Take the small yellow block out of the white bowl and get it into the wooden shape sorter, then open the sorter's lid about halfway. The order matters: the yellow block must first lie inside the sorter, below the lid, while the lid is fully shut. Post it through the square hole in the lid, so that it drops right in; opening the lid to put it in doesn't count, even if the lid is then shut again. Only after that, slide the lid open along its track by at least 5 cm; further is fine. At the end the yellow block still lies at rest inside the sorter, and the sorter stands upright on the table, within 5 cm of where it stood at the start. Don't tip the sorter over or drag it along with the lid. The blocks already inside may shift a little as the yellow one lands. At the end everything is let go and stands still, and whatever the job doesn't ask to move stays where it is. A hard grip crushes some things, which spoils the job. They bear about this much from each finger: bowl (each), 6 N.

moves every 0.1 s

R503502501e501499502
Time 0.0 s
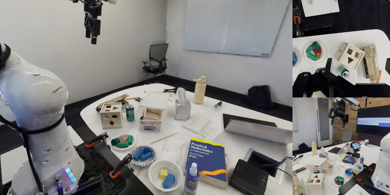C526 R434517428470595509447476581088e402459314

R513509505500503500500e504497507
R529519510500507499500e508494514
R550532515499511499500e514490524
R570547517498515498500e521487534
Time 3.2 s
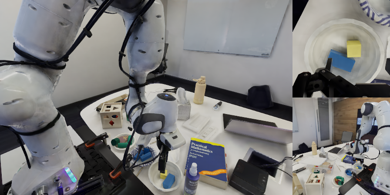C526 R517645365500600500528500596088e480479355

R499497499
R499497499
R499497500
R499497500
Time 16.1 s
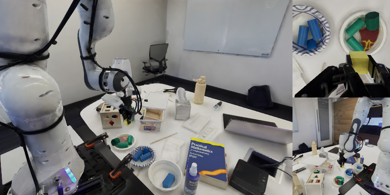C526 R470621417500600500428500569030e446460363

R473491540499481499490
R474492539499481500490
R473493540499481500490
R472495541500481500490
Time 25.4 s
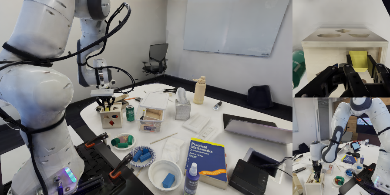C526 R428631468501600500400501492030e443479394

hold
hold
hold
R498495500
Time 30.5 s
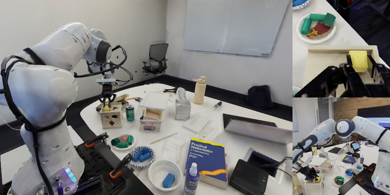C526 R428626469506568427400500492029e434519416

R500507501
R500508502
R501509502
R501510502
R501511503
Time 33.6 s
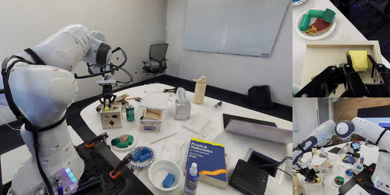C526 R427629470506569428400500492029e434521417

R501496499
R501496498
R501496498
R501497498
R501497498
R501498498
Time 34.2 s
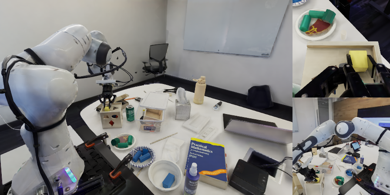C526 R427628470506569428400501492029e434521417

R501498498
R501499499
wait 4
R500499499500500501514
R500499499500500501508
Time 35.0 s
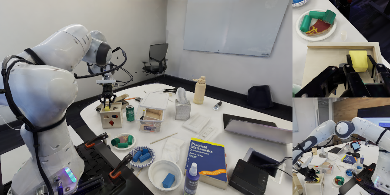C526 R428628470506569428400500492033e434521417

R500499499500500500508
hold
hold
R499501498
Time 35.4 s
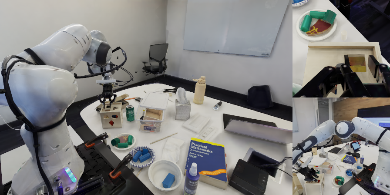C526 R428628470506569428400500492037e434521417

R499501498
hold
hold
hold
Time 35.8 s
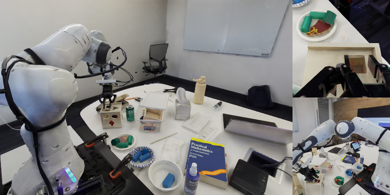C526 R428628469506569428400500491037e434521417

hold
hold
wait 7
R499502499501500500464
R500503497501500500464
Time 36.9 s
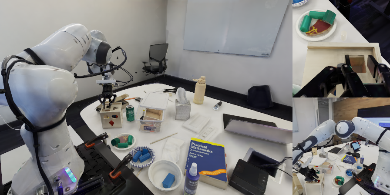C526 R428628469506569428400500492035e434521417

R500504495500500500466
R500505494500500500476
R501506495500501500485
R501507495500501500495
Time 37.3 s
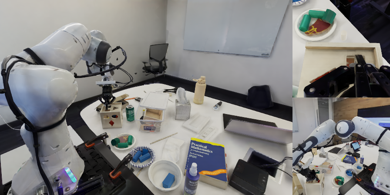C526 R427630468507569428400500491000e434520416

R501507497
R500507498
R500507499
R501507500
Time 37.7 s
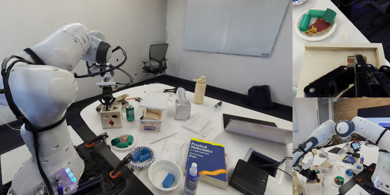C526 R428631467507569428400501491000e434520416

R503506500
R506506501
R517505502
R525505503
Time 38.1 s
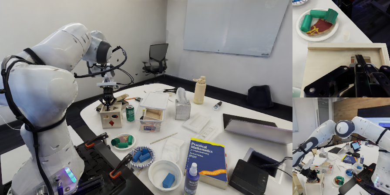C526 R430632467507569428400502492000e434520416

R529505504
R524504504
R522504505
R519504505
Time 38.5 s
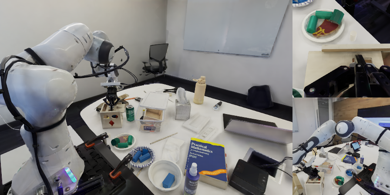C526 R436632467505569428400501494000e437520416

R518504505
R517504505
R517505505
R517505505
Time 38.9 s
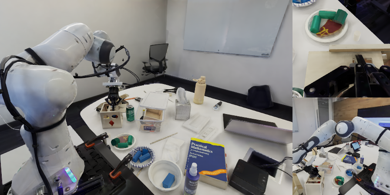C526 R439632467505569428400501494000e438520416

R517505505
R517505505
R514505505
R511505505
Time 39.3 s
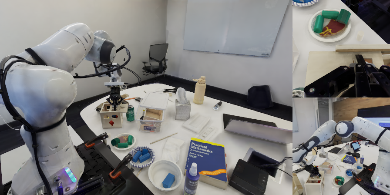C526 R442632467505570428400501494000e439520416

R509505505
R508505504
R507506504
R507506504
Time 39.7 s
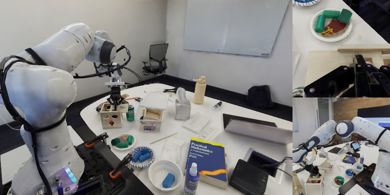C526 R443632468506570428400501493000e439521416

R505505504
R503504503
R500503503
R499501502
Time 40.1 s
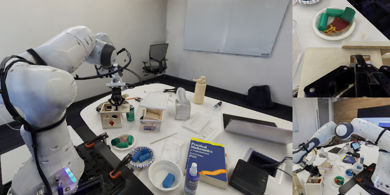C526 R444634468507569428400501492000e439524416

R498498501
R498496500
R498495500
R498496499
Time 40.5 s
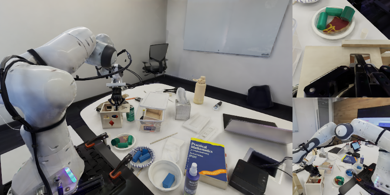C526 R444634469506569428400500492000e440525416

R499497499
R499498498
R500498498
R500498498
R500498498
R500498498
R500498498
R500498498
R500499498
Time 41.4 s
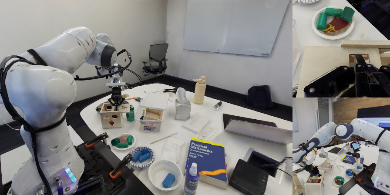C526 R444633469506569428400500492000e439524416

hold
hold
hold
hold
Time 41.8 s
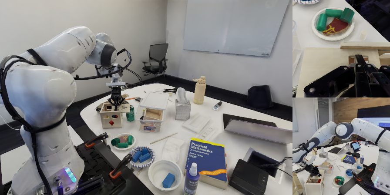C526 R444633468506569428400500491000e439523416

hold
hold
R500477501505500500540
R499453502509500500540
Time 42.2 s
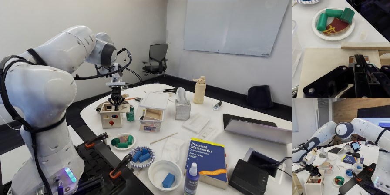C526 R444631469506570429400500491008e440520415

R498434501516500501540
R496422499521501502540
R495439494517501502540
R495462487510501501540
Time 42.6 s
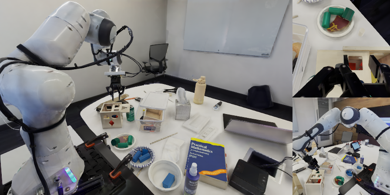C526 R445612472506581442400501491044e443499408

R494486486505501501540
R492504491502501501539
R491510497501501502530
R492508502502501502521
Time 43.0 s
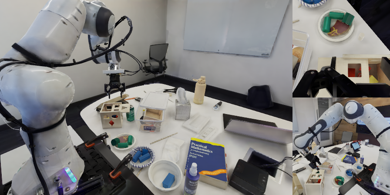C526 R445610468506582443400501491080e443492404

R494503505502501502512
R496500506
R498498505
R500499504
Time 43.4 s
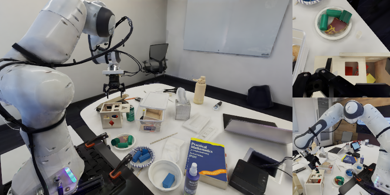C526 R443611468504583444400500492088e444492404

R501499503
R501499503
R500499502
hold
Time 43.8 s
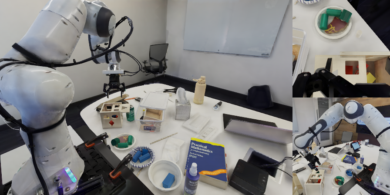C526 R444611469504583445400500492088e444492404

hold
hold
hold
hold
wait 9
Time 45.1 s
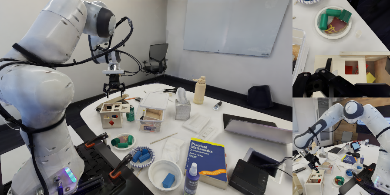C526 R443611469504583444400500492088e444492404

done
